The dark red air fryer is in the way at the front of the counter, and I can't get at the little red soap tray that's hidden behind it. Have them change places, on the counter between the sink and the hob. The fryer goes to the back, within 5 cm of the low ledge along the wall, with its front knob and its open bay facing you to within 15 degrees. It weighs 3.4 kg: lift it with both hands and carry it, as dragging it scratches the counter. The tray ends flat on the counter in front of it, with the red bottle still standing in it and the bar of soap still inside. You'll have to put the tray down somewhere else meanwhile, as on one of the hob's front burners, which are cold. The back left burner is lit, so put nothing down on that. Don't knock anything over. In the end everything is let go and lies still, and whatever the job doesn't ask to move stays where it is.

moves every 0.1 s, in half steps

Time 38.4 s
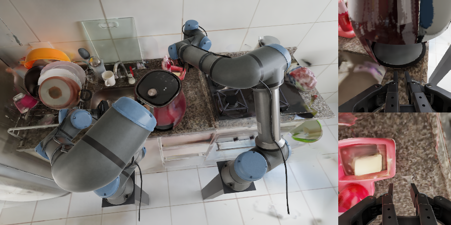C559 R525721464497600493596501472031 L440713368575559532539500408013

R498510504
hold
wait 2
R494516508
R487532516
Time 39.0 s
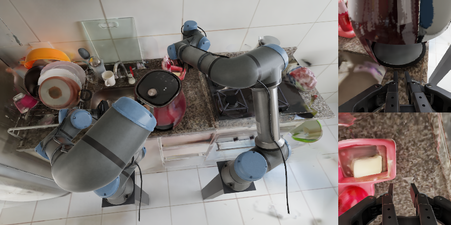C559 R524723465498600492596500472031 L440713368575559532539500408013

R483554520
R484566518498498501500
R491562510
R495550504
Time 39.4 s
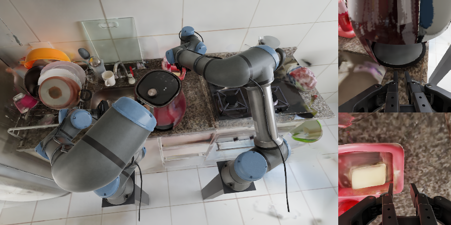C559 R522733468497600492596500473031 L440713368575559532539500408013

R500536500
R502532499
R500518500
R502508499
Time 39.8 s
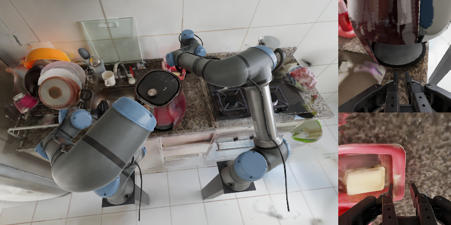C559 R522738468497600492596500473031 L440713368575559532539500408013

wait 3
R500510500
R500520500
R498526501
R500526500
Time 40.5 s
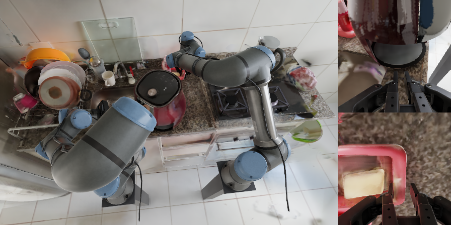C559 R522740468497600492596500473031 L440713368575559532539500408013

R500518500
R499510498
R500502500500498500469
R500502500500498500469
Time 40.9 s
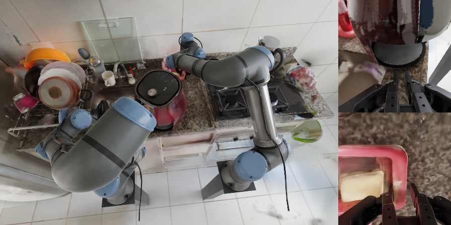C559 R522742469497600492596500473023 L440713368575559532539500408013

R500502500500500500469
R500502500500500500484
R500500500500500500493
R500500500500500500494
